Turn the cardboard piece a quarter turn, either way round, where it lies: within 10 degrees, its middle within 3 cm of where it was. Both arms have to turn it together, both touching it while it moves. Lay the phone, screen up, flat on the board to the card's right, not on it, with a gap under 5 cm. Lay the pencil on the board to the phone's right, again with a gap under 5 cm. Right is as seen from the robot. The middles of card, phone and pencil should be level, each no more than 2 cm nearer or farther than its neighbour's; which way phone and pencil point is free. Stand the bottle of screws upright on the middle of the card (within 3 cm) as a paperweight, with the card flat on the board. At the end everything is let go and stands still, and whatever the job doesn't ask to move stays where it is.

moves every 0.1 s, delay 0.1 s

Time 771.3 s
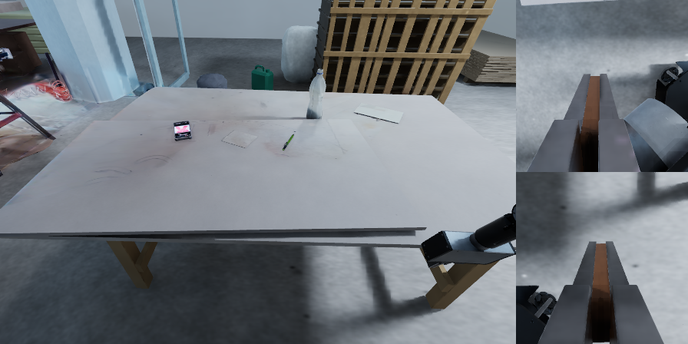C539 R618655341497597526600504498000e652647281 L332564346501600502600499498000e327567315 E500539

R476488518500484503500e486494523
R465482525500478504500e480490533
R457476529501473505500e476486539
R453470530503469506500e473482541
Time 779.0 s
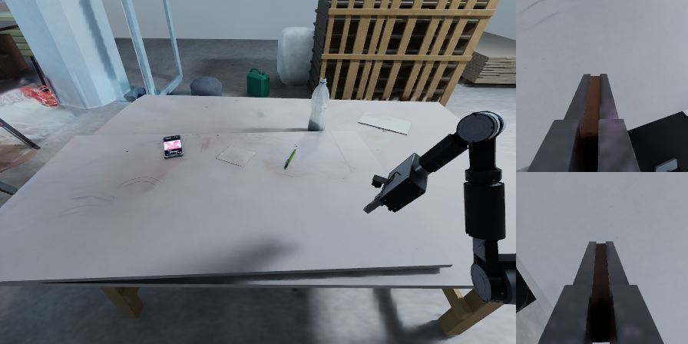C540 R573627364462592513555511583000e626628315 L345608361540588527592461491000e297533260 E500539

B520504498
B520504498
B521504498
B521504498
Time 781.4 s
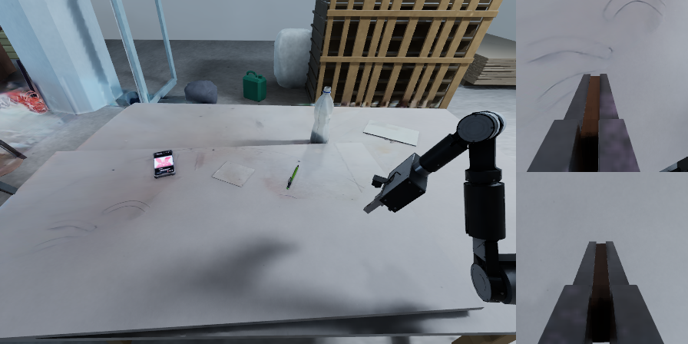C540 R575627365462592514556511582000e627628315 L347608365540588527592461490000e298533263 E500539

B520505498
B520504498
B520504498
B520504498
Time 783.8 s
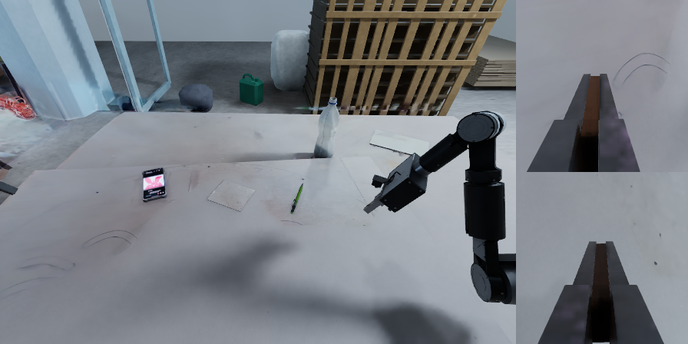C539 R573626367462592513554511583000e626627318 L345608364540588527592461492000e297532262 E500539

B520504498
B520504499
B520504499
B520504498
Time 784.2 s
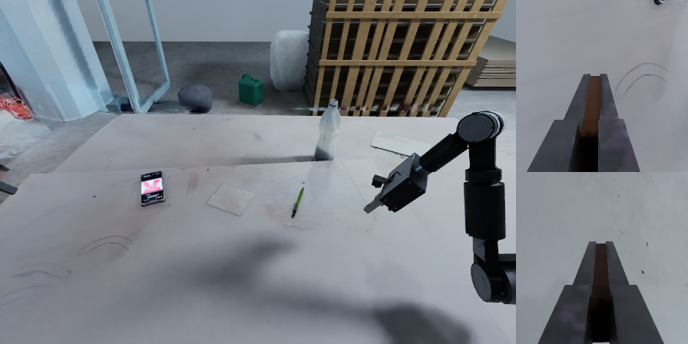C539 R574625364462592514556511582000e626626314 L346607365540588527592461490000e296532264 E500539

B520505498
B520505498
B520505498
B520504498
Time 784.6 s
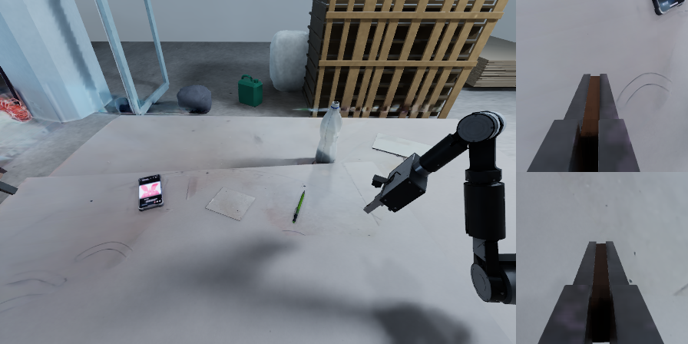C539 R573629363462592514555511583000e626630313 L345611362540588527592461491000e296536261 E500539

B520504498
B520504498
B520504498
B520504498
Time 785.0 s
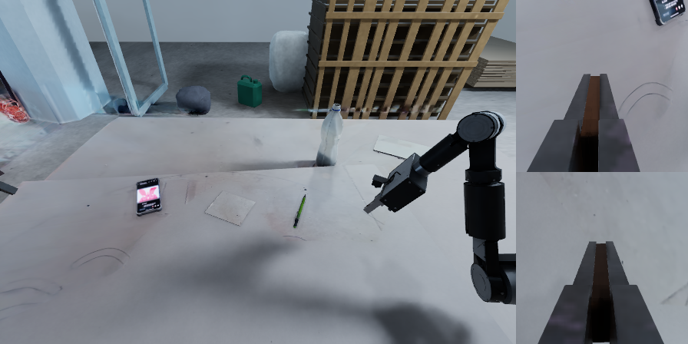C539 R577628366462592514555511583000e630629317 L349609364540588527592461491000e301534262 E500539

B520504498
B520504498
B520504498
B520504498
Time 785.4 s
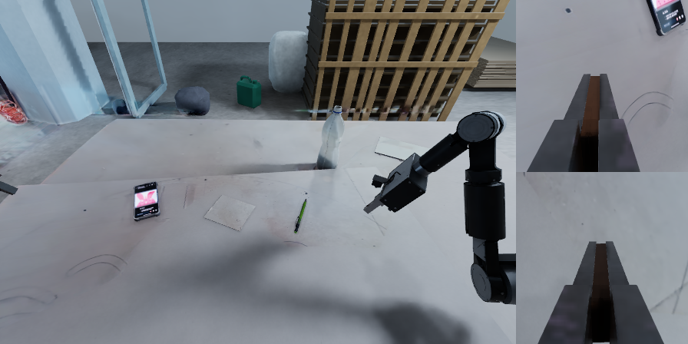C539 R575626366462592514555511583000e628627316 L347608365540588527592461490000e298533264 E500539

B520504498
B520504498
B520504498
B520505498
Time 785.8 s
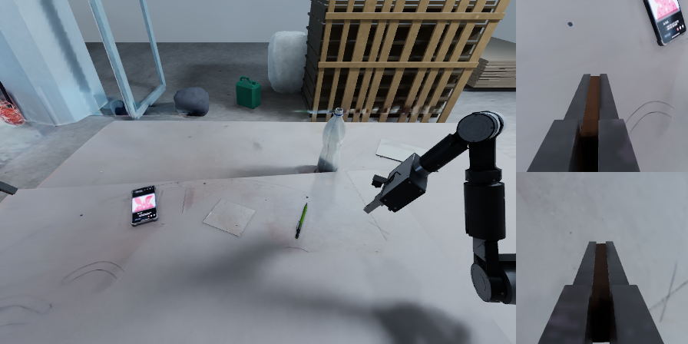C539 R573626366462592513554511583000e626627317 L345608362539588528592461492000e298532260 E500539

B520505498
B520505499
B520504498
B520504498
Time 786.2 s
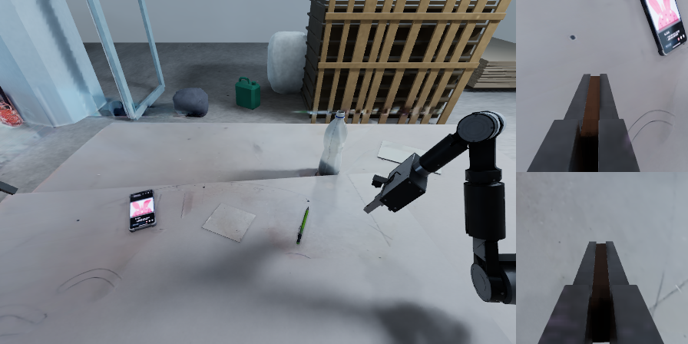C539 R577627365462592514555511583000e630628315 L349609364540588527592461491000e300534262 E500539

B520504498
B520504498
B520504498
B520504498
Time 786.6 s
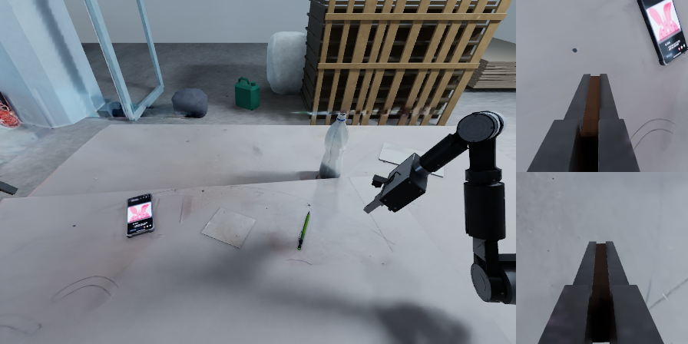C539 R574625370462592514556511582000e626626320 L346606371540588527592461490000e296531270 E500539

B520504498
B520504498
B520504498
B520504498
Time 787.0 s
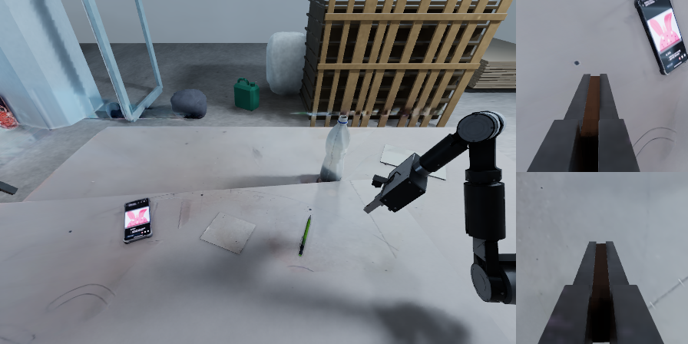C539 R577630369462592514555511583000e630631320 L349611367540588527592461491000e301536266 E500539

B515504499
B510503499
B506503499
hold
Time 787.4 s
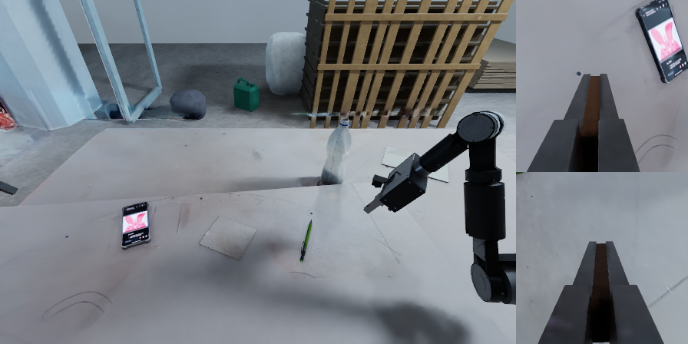C538 R574625363462592514556511582000e627626313 L346606363540588527592461490000e297531262 E500539

hold
hold
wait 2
R489502504500499501500e494500501
R460507514500498503500e477500505
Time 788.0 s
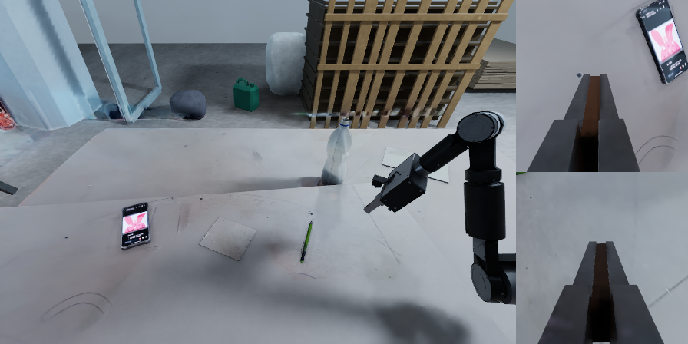C538 R573625364461591514555511583000e623625314 L346606363540588527592461490000e297531262 E500539

R423513524499497505500e456498508
R392521527499495505500e438494509
R373527521501494504500e427491506
R368531511503494501500e424488501
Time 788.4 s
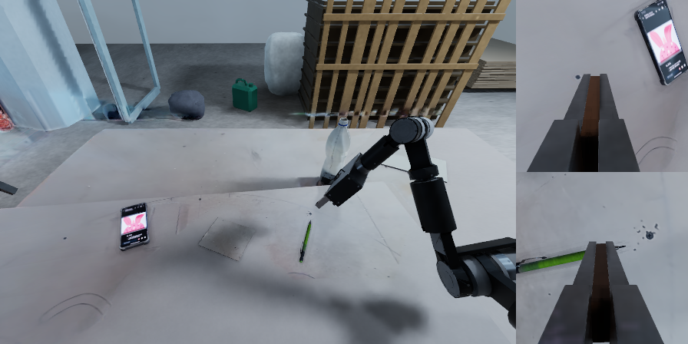C538 R530634375454588512550514586000e602623316 L346606363540588527592461490000e297531261 E500539

R375533501504494498500e426485496
R392531493506494497500e435485492
R418524489506494497500e451488490
R452514491504496498500e471492493
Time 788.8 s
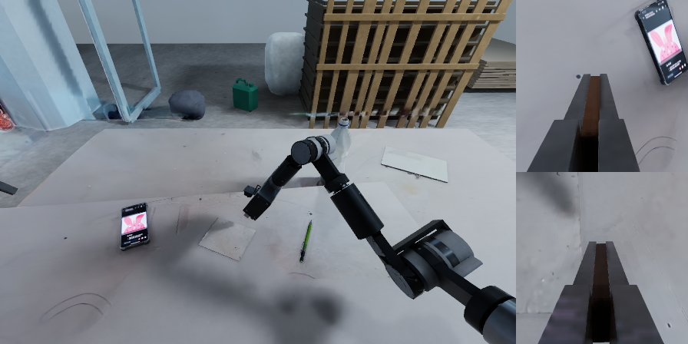C538 R484647375456588515543506590000e577619314 L346606362540588527592461490000e297531261 E500539

R482505495e489497497
R497501499
hold
hold
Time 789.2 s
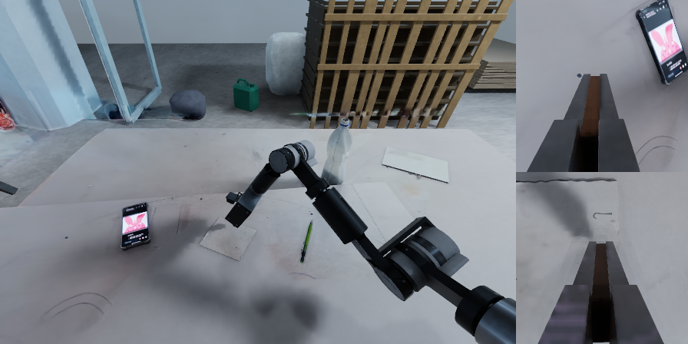C538 R480648374456588516542504591000e572617313 L346606363540588527592461490000e298530262 E500539

hold
L500500502500500502500e502497503
L500502508501503507500e507490510
L503504516503507512500e513483521
L511507524504511517500e521479533
L526511531504517520500e529479547
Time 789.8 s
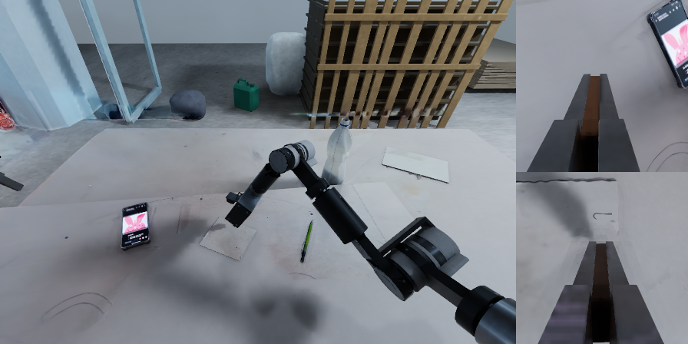C538 R480648374456588516542504591000e572617313 L348607370527592528596478480000e304525272 E500539

L547519535505522520500e537485559
L571529536506527519500e545495567
L597540529505532515500e552508573
L621550515504536510500e557522574
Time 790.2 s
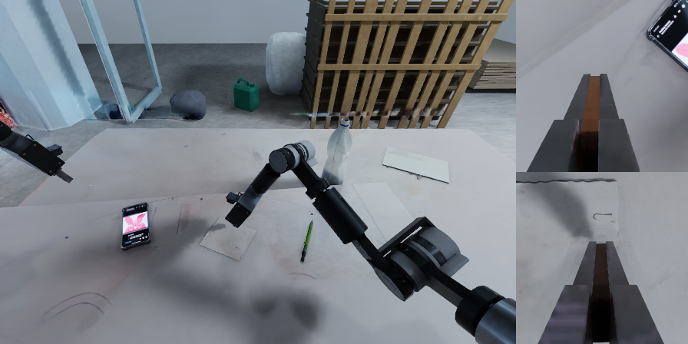C538 R480648374456588516542504591000e572617313 L378618385513595530582507443000e322524297 E500539

L638556497503537504500e560536570
L647557476501536498500e561547562
L645551457500534493500e558553551
L632540446500529490500e552554538
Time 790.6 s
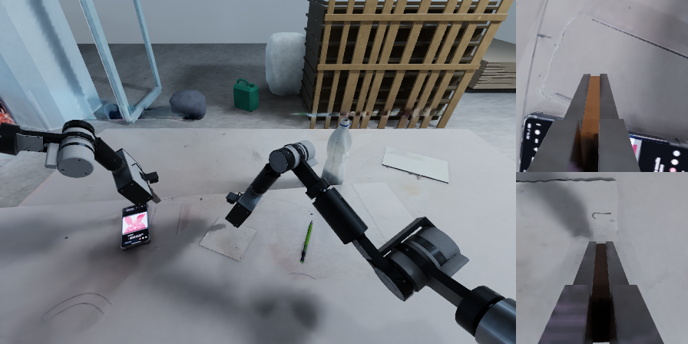C538 R480648374456588516542504591000e572617313 L439640377529593523542509410000e346539322 E500539

L610527443499523489500e544549526
L581516451498517491500e534538517
L546508470499510495500e520523509
L517503488499503498500e507509503
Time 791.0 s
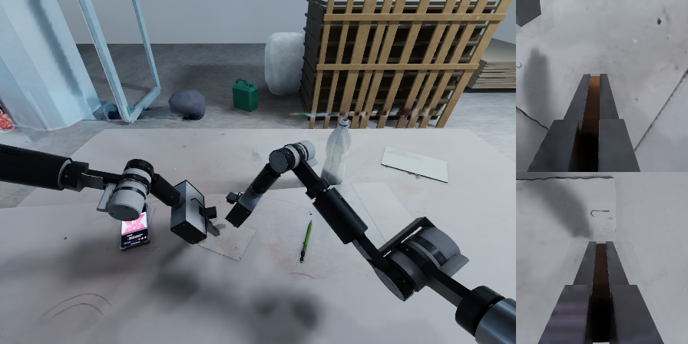C538 R480648374456588516542504591000e572617313 L474648358545588512518505402000e360555331 E500539

L503501497
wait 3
R500500499
R500500498 L500500498
R500501497 L500501497
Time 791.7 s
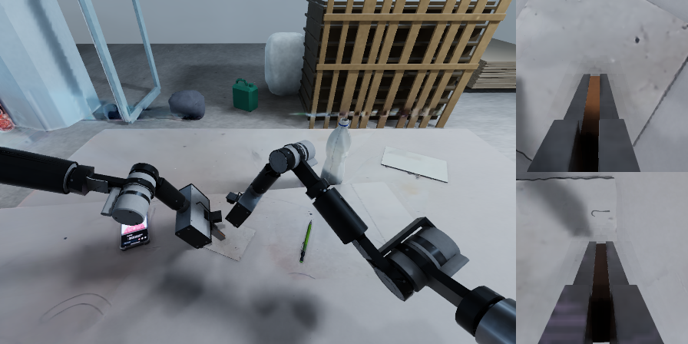C538 R480648373456588516542504591000e572617313 L475648357545588512518504402000e362557332 E500539

R500501497 L500501498
R500501498 L500501498
R500501498 L500501498
R500501498 L500501498
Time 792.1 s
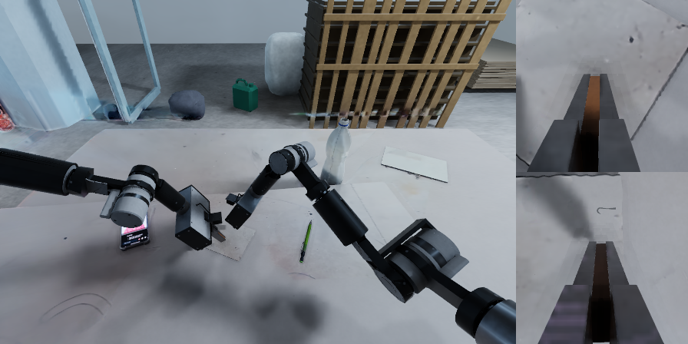C538 R480648372456588516541504591000e572618312 L475648356545588512518504402000e362557332 E500539

R500501498 L499500498
R501501498 L499500498e497507499
R501501497 L500501498e497508499
R500501497 L501501497
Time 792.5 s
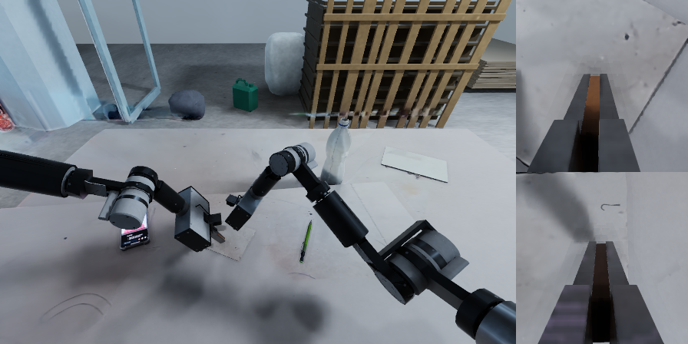C538 R480649371456588516542504591000e572619312 L475649356545588512518504402000e361559332 E500539

R500501498 L500501498
R500500498 L499501498
R500500498 L499501498
R500502499 L500501499
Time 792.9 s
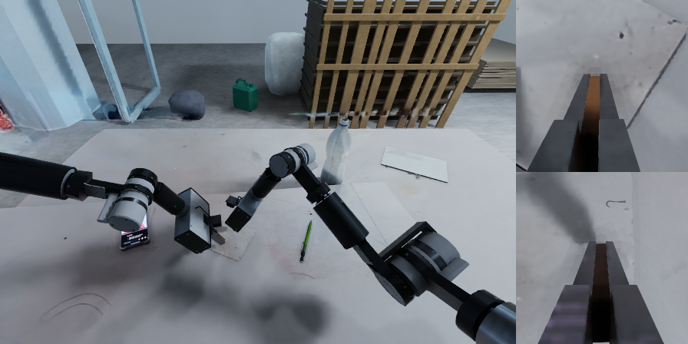C538 R480649371456588516542504591000e572620311 L475649355545588512518504402000e361560332 E500539

R500503499 L500502499
R500502499 L500502500
Le498508499
R500501500 L500502500e498509499
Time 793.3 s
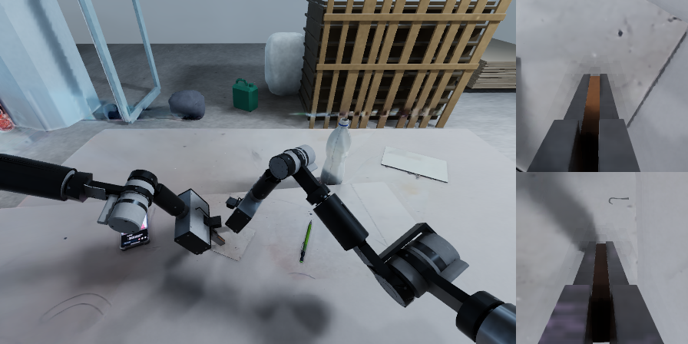C538 R480650370456588516542504591000e572620311 L475650355545588512518504402000e361561332 E500539

R500502500 L500502499
R500503500 L500502500
R500502500
R500502500 L500502500
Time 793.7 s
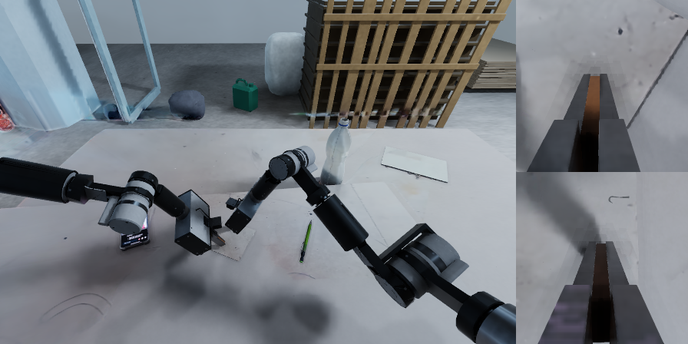C538 R480650370456588516542504591000e572620311 L475650355545588512518504402000e360563331 E500539

R500502500 L500502500
R500503500 L500502500
hold
R500502500 L500502500e498508499
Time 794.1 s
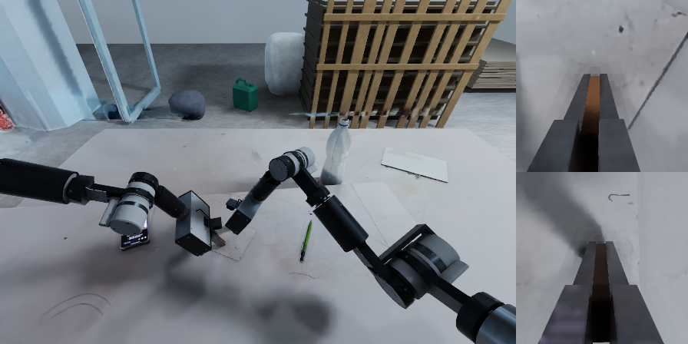C538 R480651370456588516542504591000e573621311 L475651355545588512518504402000e360563331 E500539

R500500500 L500500500
L500500500
L499499500
R500499500
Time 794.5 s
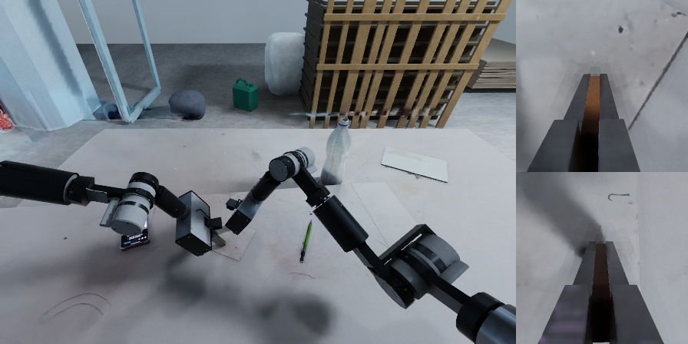C538 R480651371456588516542504591000e572621311 L475651355545588512518504402000e360565331 E500539

R500498500
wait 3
R499500500
R499501501 L501501500
hold
R500501500
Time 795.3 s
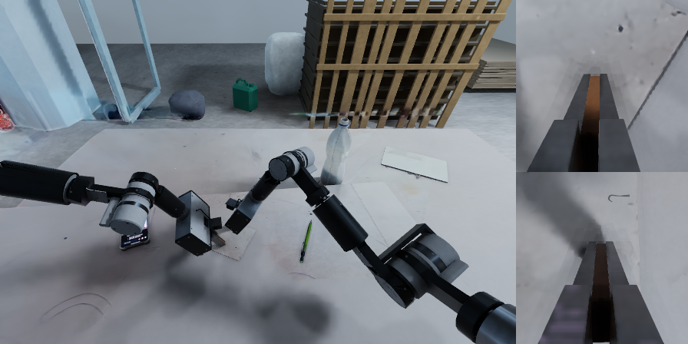C538 R479651371456588516542504591000e572621311 L475651355545588512518504402000e360565331 E500539

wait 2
R501500499499503501500 L499501501502503501500
R503500499497506501500 L497501502503506501500
R505501498496507501500 L496500502504508501500
R505500497496508501500 L495500503505509501500
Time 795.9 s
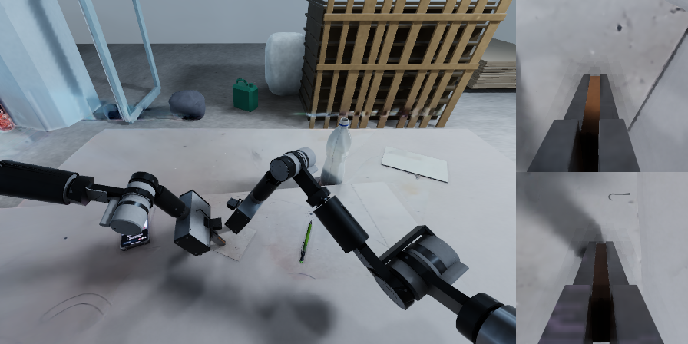C538 R480651370456588517548508587000e573622310 L474651355546588512510508401000e360564331 E500539

R505500496496509502500 L495500503505510502500
R505501496495509502500 L495500504505511502500
R505501496495510502500 L495500505506511502500e496504498
R504500496495510502500 L495500505506511502500e495505498
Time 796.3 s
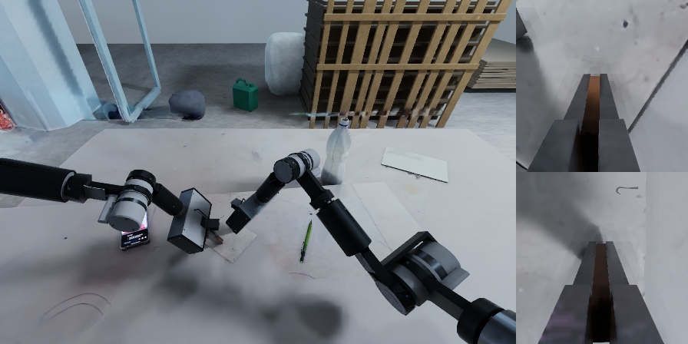C538 R483651369456588517560515579000e573624308 L472651357545588512493517402000e358563331 E500539

R504501495495510502500 L497501504506511501500
R504501494495510502500 L497501505506511501500
R503501494494510502500 L497501506505511502500
R503500494494510501500 L497500506505511502500
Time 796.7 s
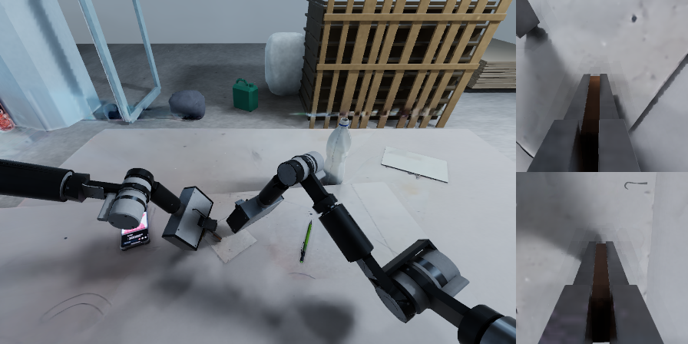C538 R484651367456588517571523567000e573626306 L471651359546588512476525406000e357564330 E500539

R503500494495510501500 L498500506506511502500
R502500493495509502500e504504498 L498500506506511501500
R501501493495509502500e505503499 L499500506506511501500
R501501494495510502500 L499501506506511502500
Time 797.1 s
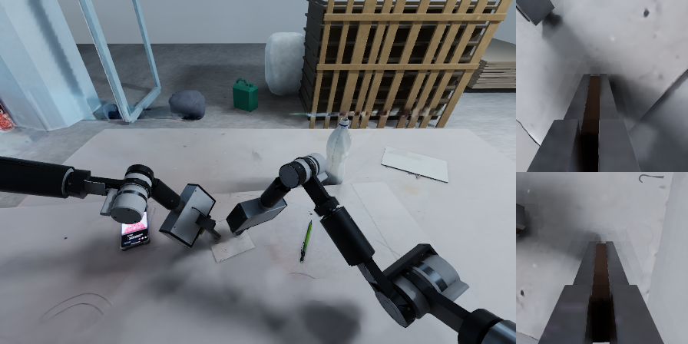C538 R485651364456588516579530554000e573628304 L470651361546588512460533415000e358563331 E500539

R500501494495510502500 L500501506506511502500
R500501494495510502500 L500500506506511502500
R499500493495510502500 L501500506505511502500
R499500493495510501500e502501500 L502500506505511501500
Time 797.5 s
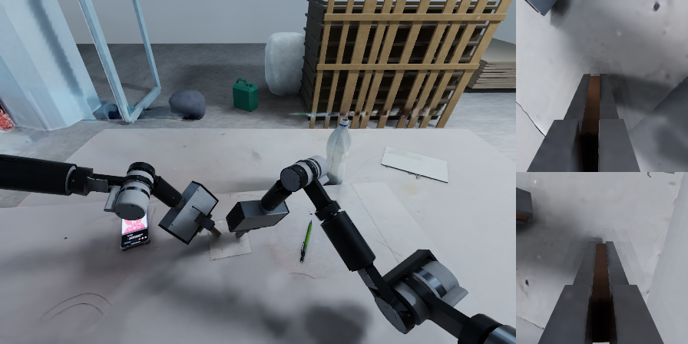C538 R485651362456588517585536538000e572630303 L471651364545588512444538426000e359562331 E500539

R498501493495510501500e503501501 L502500506506511501500
R499501495496509502500 L502501505506511502500
R499501496497505501500 L502501503503506501500
R498501496497505501500 L502500502503505501500
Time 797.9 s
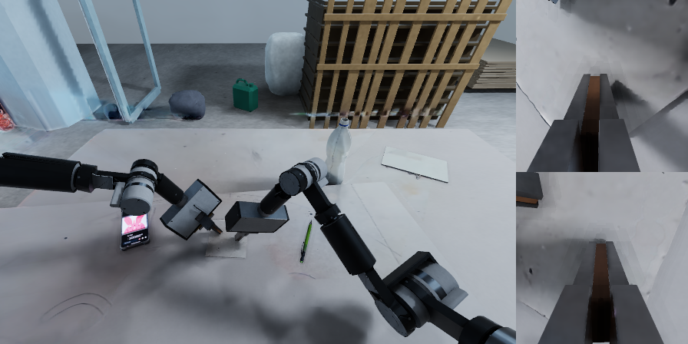C538 R485651359456588517588539526000e572630302 L471651366546588512434542438000e360562331 E500539

R498500496496507501500 L502500503504508501500
R498500496497506501500e504499504 L502501503503507501500
R498500497497505501500e507499505 L502501503503506501500
R499501498497505501500 L503500502503507501500
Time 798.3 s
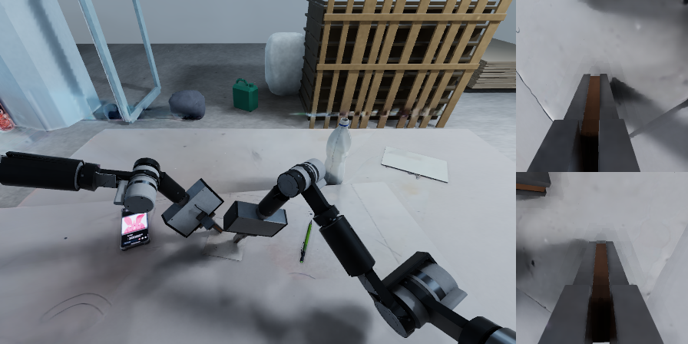C538 R484651358456588516590542515000e572631301 L472651367545588512427545448000e361562332 E500539

R498501497498505501500 L503500502503506501500
R498501497498505501500 L502500502503505500500
R498500498498504501500e503498504 L502501501502504500500
R498500498498504500500e505497506 L502501501502504501500
